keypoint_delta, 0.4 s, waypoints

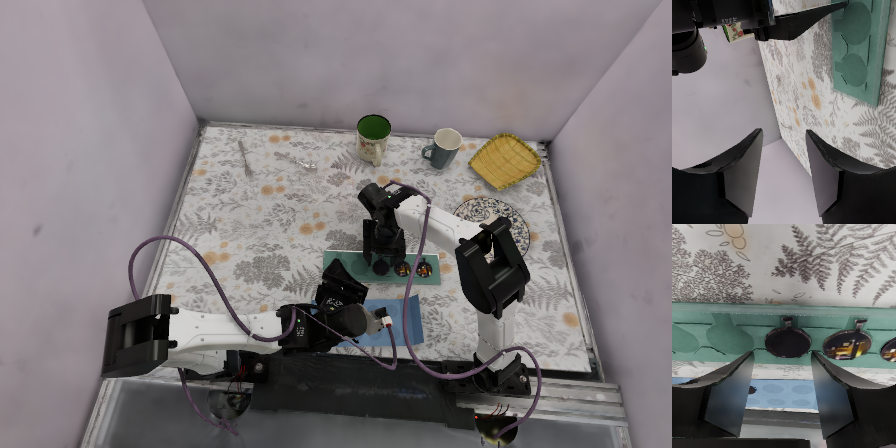R 122 906 372, -4 100 4, 100 4 -3, 53. L 4 791 299, 36 45 82, -18 89 -41, 41. Camera 937, 0 88 47, 100 0 0

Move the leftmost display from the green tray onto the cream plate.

R501515499503503494512498494 L500502500497501499499502499
